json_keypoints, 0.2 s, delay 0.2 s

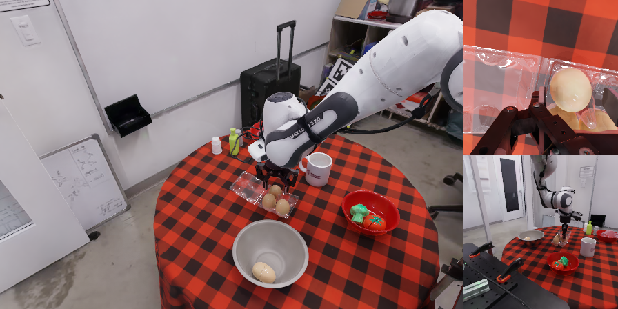R 701 -36 54, -3 0 -100, -91 -42 2, 63. Camera 302 498 743, 59 -51 -63, -69 -72 -5
{"arm": {"points": [703.8, -36.6, 174.5, 738.2, -19.0, 53.6, 663.2, -53.9, 55.4]}}

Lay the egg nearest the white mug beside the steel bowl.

{"arm": {"points": [705.8, -37.4, 162.2, 735.8, -23.5, 42.2, 675.5, -51.4, 42.2]}}
